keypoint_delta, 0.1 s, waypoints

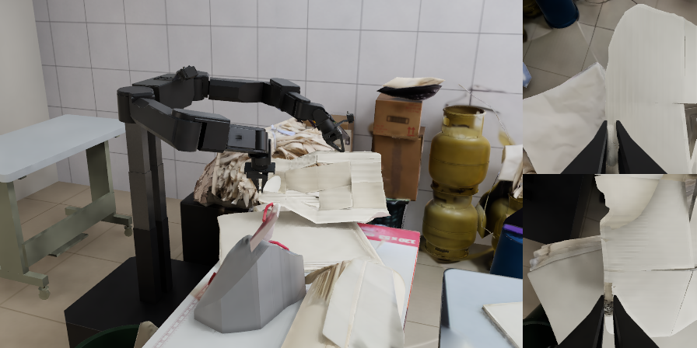R -4 647 1617, 1 99 14, 100 0 -4, 8. L 306 579 1861, 55 83 -7, -8 -3 -100, 9. Camera 769, 0 34 94, 100 0 0

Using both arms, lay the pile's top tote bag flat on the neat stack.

R510498527503500491487501494 L514493526504499518501497501
